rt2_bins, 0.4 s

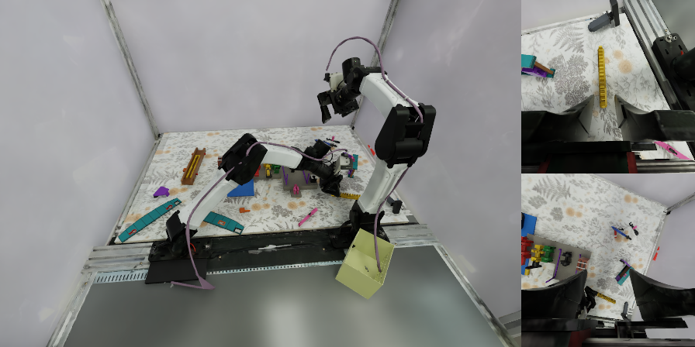R 406 -290 263, 67 10 -74, 28 -95 13, 86. L 203 -296 44, -27 -83 -49, -95 31 1, 44. Camera -381 67 707, 73 -6 -69, -8 -100 0

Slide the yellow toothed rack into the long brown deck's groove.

0 128 128 128 128 128 128 2 124 116 120 127 127 128 123
